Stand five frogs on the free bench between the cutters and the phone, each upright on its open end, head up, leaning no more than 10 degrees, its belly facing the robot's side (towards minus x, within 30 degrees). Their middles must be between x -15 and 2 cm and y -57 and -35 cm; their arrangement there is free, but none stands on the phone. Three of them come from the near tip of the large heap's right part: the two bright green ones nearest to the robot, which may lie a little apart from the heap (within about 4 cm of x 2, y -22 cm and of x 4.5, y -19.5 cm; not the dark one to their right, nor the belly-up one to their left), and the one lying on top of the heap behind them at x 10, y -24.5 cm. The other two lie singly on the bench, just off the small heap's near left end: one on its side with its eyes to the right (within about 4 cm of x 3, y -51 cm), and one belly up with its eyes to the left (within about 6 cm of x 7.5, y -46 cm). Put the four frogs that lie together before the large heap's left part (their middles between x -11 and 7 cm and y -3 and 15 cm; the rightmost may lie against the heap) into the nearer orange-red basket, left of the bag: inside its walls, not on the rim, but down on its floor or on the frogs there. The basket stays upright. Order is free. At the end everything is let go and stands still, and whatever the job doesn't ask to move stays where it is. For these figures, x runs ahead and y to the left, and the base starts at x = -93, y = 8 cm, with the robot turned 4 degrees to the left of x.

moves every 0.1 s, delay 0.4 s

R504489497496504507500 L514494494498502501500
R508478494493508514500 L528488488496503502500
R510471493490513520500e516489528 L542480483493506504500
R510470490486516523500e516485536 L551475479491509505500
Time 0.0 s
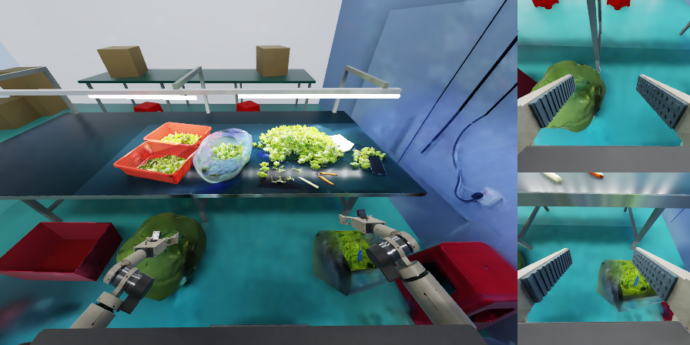C541 R610670366500567574600498501076e619634247 L395692355499566575600499502076e392638231 E500541

R511471490485518522500 L551471480490511505500
R510474489484519523500 L548470482489512505500
R508477488483520521500 L547467483489513505500
R508479487483520519500 L547465483488514505500
R507481485482521518500 L546462483488515504500
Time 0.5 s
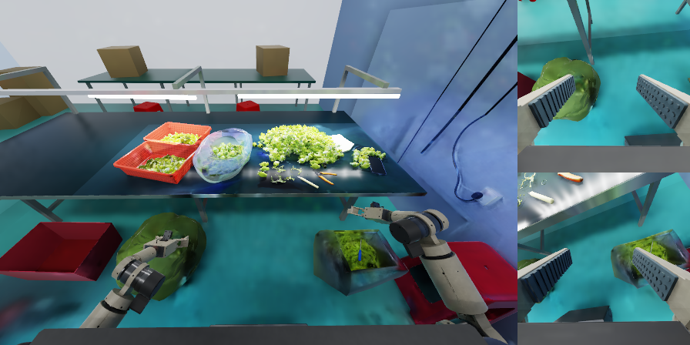C541 R614659361491580559593528476076e624629259 L414683346502576565599506491076e399638234 E500541

R508482484481522516500 L545460484488515503500
R508484482480522515500 L545458484488515503500e526474551
R508485480479522514500 L545456484489515502500e525468550
R508485478479522511500 L542456486490514502500
R508486476478521510500e514480513 L541456486491513501500
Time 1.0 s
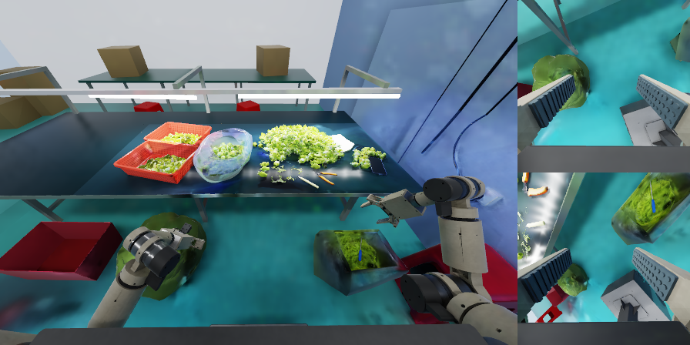C541 R619648351476592533556540427076e624617279 L441663335509591541591509461076e416631256 E500541

R507489476481518507500e518485506 L534462488494510500500
R508491477484515504500 L527469490496507500500e511474522
R506493481489511503500 L519478493497504500500e500481520
R504494486493507502500 L511485497499502500500
R502497493496504501500e510499497 L506493498
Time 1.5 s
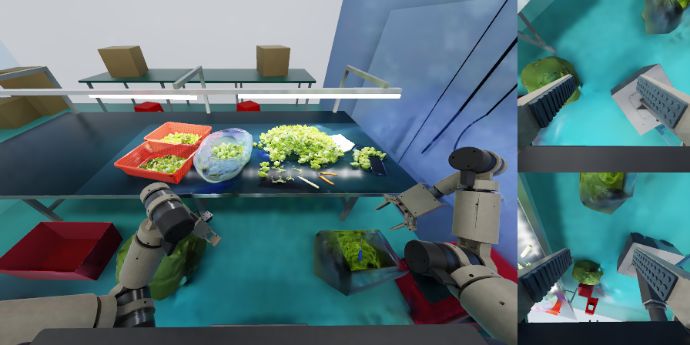C541 R623641340466594509517515403076e627607289 L461643327513597522580503439076e430617275 E500541

Re509500496 L502498500
R502501499
hold
hold
B505499500
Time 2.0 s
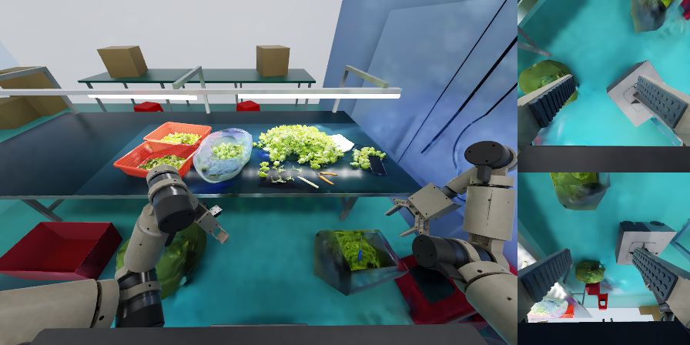C541 R625638332462593499502500400076e631604289 L469634324515597517576500435076e434609281 E500541

B509497500
B514496499
B517495499
B519494499
B519494499
B519493499
B519493498
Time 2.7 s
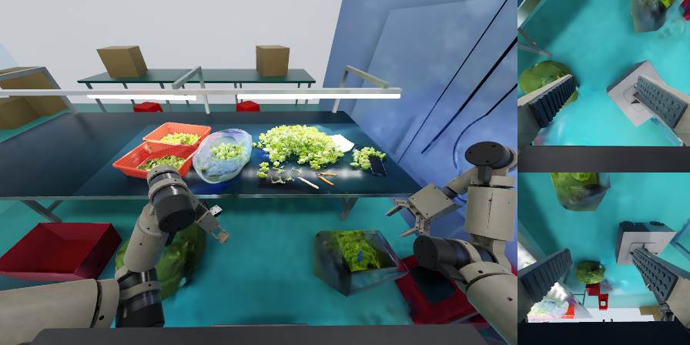C542 R621641333463593499503500400076e627607290 L464637323515597517576500436076e429611280 E500541

B519493498
B519494498
B519494498
B519494499
B519494499
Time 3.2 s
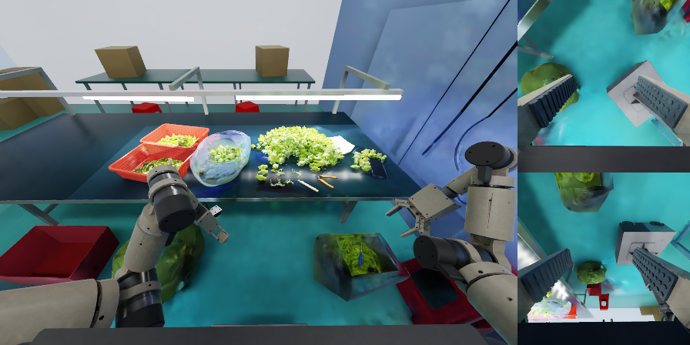C541 R621639334463593499502500400076e628605291 L465635326515597517576500435076e430609283 E500541

B519493498
B519493498
B519493498
B519493499
B519494499
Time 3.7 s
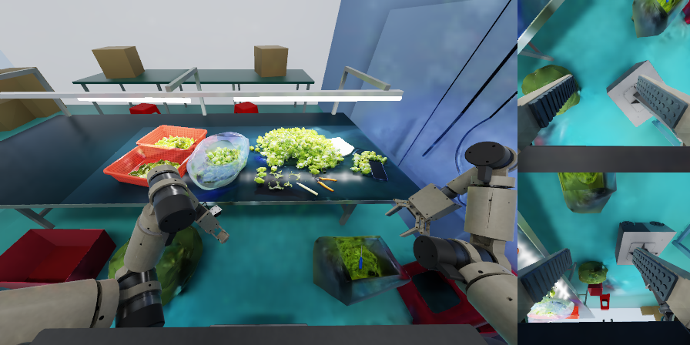C542 R623639334463593499502500400076e629605291 L466635326515597517576500435076e431609283 E500541

B519494499
B519494498
B519493498
B519493498
B519493498
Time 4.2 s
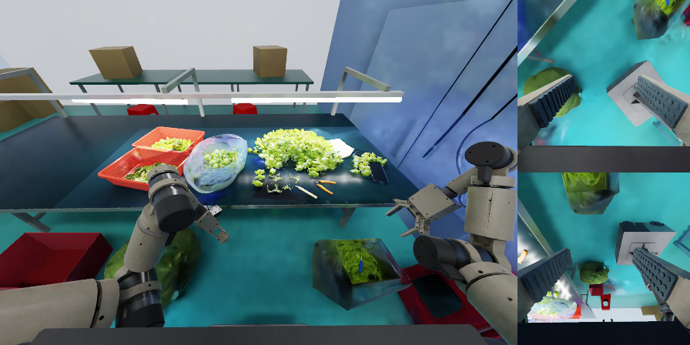C542 R623641332463593499502500400076e630607289 L467637323515597517576500435076e432611280 E500541

B519493499
B519494499
B519494499
B519494498
B519494498
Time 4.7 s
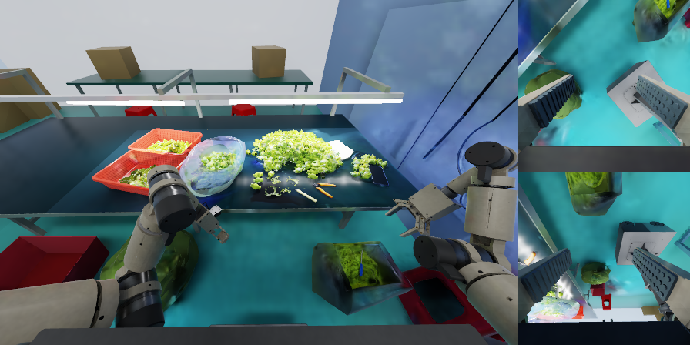C541 R621640335463593499503500400076e628606292 L465636325515597517577500436076e430610282 E500541

B519493498
B518493498
B518493499
B519493499
B519494498
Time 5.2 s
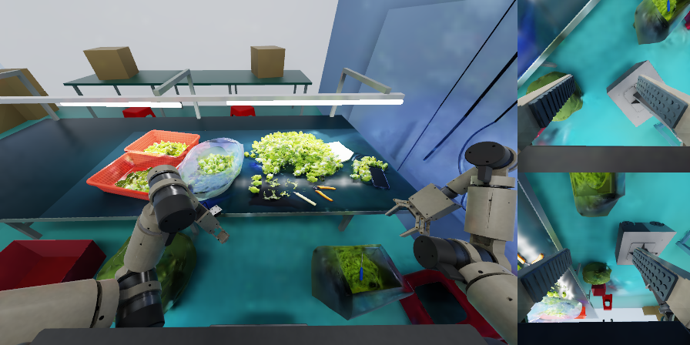C542 R622643330463593499502500400076e629609287 L466639322515597517576500435076e431613279 E500541

B519494498
B519494498
B519493499
B519493499
B519493498
